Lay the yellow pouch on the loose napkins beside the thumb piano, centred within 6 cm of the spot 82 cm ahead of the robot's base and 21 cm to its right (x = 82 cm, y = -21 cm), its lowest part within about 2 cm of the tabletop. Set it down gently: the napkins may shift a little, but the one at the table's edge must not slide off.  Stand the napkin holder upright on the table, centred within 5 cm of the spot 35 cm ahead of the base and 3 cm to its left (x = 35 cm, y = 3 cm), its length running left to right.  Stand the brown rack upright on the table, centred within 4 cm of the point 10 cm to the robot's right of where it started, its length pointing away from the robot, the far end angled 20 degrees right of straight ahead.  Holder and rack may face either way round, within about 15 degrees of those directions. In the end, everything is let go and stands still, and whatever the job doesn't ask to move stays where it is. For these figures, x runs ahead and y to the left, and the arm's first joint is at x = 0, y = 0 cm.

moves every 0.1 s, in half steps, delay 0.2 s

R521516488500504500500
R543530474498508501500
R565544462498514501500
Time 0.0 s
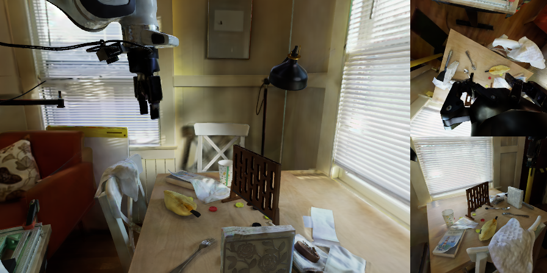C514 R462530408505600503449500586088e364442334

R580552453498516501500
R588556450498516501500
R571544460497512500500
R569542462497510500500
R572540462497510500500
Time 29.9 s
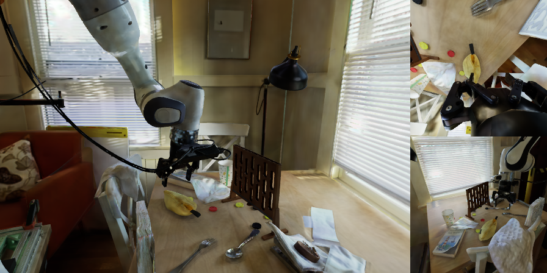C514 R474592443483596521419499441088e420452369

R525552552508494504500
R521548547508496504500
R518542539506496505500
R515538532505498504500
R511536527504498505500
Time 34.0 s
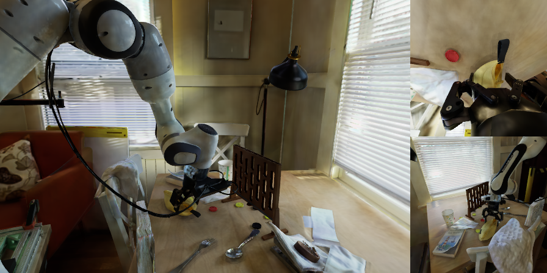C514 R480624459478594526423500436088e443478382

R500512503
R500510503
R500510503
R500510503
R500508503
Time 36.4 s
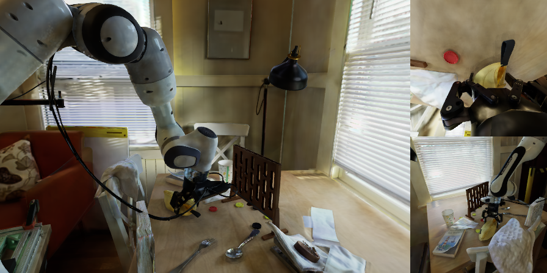C514 R480626459478594526423500436088e443480383

R499498498500502500460
R496500498501502502460
R496502498501502502460
R496502498501502502460
R495504496501502502460
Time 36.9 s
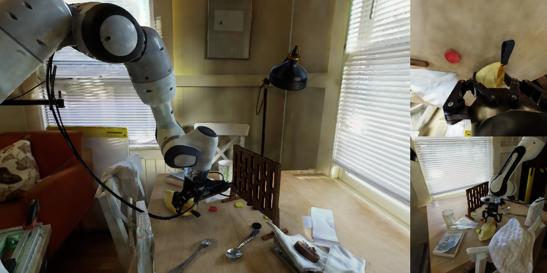C514 R481626460478594526423500436074e443479383

R493504498501502502460
R493504498501502502460
R493504498501502502460
R493504498
R493504498
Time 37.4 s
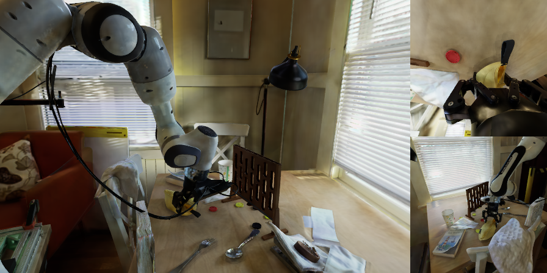C514 R481626460479594526423500436073e443479383

R493504498
R493504498
R493504498
R493504498
R495484496
R494464495
R496444478498506501490
R499422463498510501490
R499426470500510500490
R500438480501508502490
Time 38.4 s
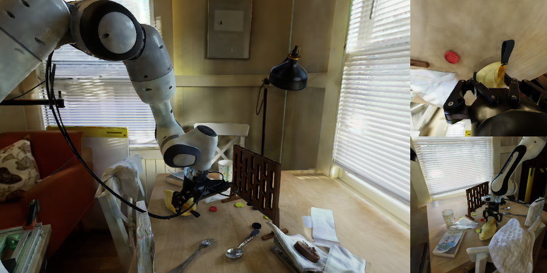C514 R481624458479594526423500437073e443478382

R494454492501506502490
R490468503
R491474507
R493476511
R497476510
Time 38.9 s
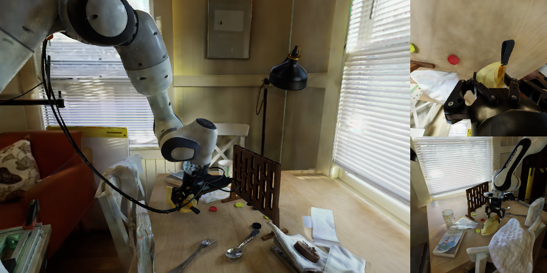C514 R481619453480594526421500439073e440472378

R499482506
R500488500
R499496498
hold
R499504498
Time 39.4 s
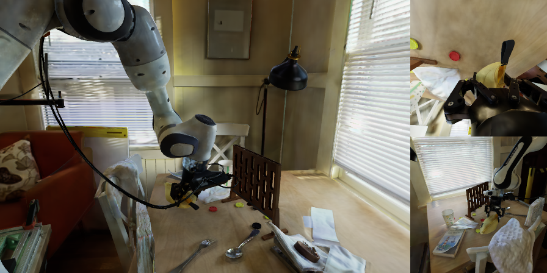C514 R481615455480594527420501440073e439470378

R500504500
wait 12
R507488477500506500490
R513474452500512500490
R522466427500520500490
R523456409499524498490
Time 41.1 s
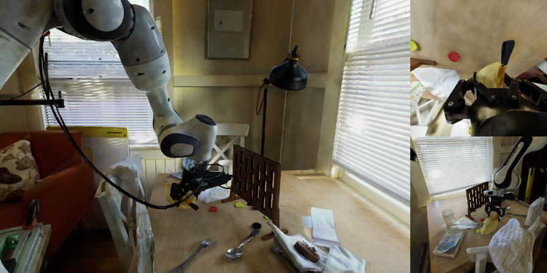C514 R481615454480594527420500441073e439470378

R523452399498524497490
R512456417498518497490
R511460420499520496490
R516464419499522496490
R521466410498526494490
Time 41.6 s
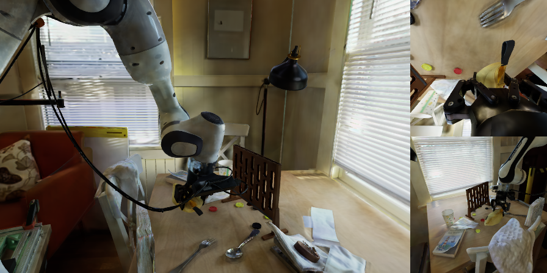C514 R487611440482594529412498453073e439465370

R518470422498520494490
R524472420498522494490
R530472418498526494490
R537472411496530495490
R531476423495524494490
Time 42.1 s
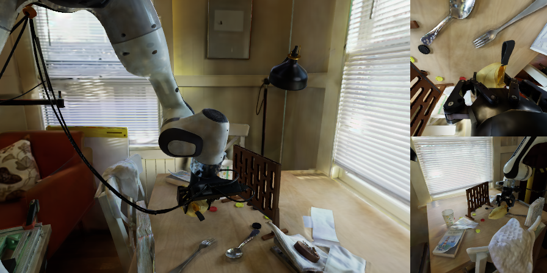C514 R492607427486594532406498466073e436460363

R535476422495526494490
R538476422495530494490
R546474416495534496490
R538476428495528496490
R542476427495530496490
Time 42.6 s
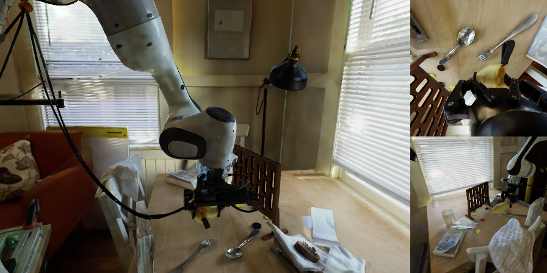C514 R500605414492594532402498481073e435458359

R545476427495532496490
R552476424496536498490
R543478438498530497490
R553478441498532497490
R561478442498534497490
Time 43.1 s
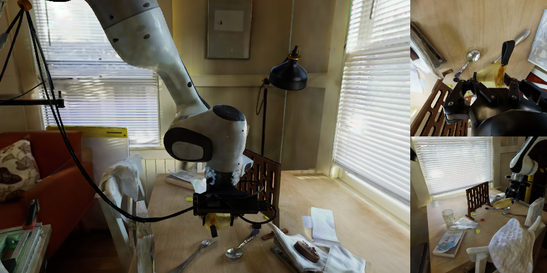C514 R508603401498595531400498499073e435457355

R571476438496538495490
R581476435496540495490
R587480435496542498490
R586484441496540498490
R589488446496540498490
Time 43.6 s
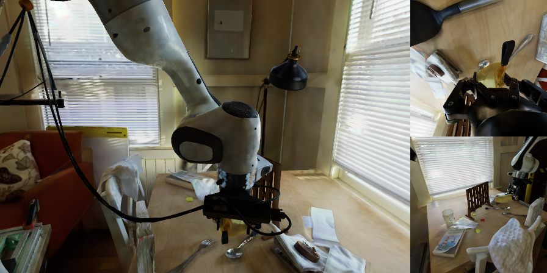C514 R519600390505595530402499520073e436457353

R592492449496540501490
R588496454496538501490
R594498458494538502490
R597498462494538502490
R594498468494536502490
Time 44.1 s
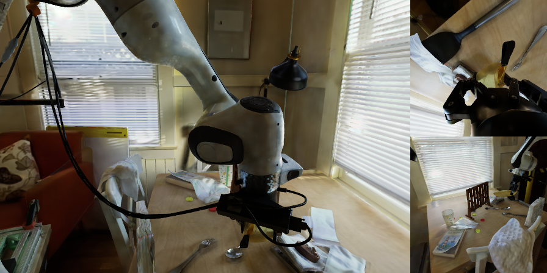C514 R534597380513595528410499544073e439460352

R599500471494536502490
R603500473491538502490
R600502475491536502490
R605504482491538502490
R609506487491538502490
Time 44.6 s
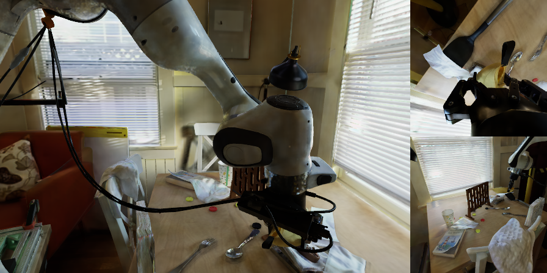C514 R548596375517595525422498563073e444465353

R607506488491536502490
R609508494491536502490
R613512498491536502490
R612514501491536502490
R615522507490536500490
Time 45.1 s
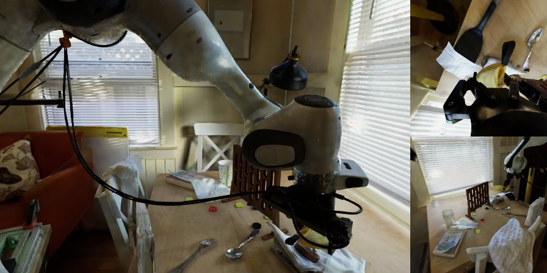C514 R565597373520596519441496581073e451475358

R614530513490536500490
R615536517490536500490
R589530514489526499490
R578546513489522499490
R565558512489518499490
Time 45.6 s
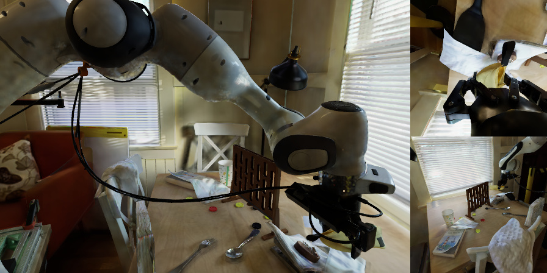C514 R581601375521597514462495592073e459491361

R560562512489518499490
R554558511489516496490
R545540506489510496490
R535532503489506496490
R527524499489502496490
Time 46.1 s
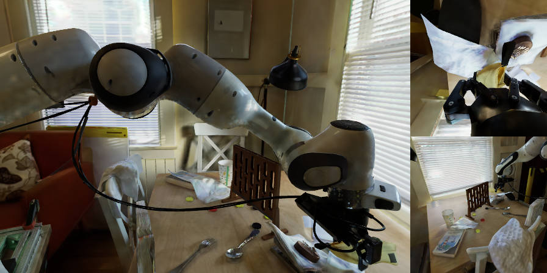C514 R589611378521597511474495596073e463507362

R522520496491500495490
R519516495492500496490
R516512495492500496490
R518510496492500496490
R516512498492500496490
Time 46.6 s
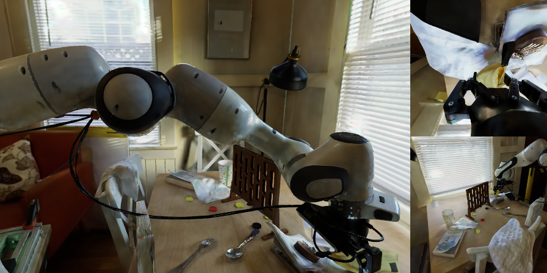C514 R591617378522597510475496597073e464516362

R514512499492500496490
R512510499492498496490
R512504499492498496490
R512500499492498496490
R512500499492498496490
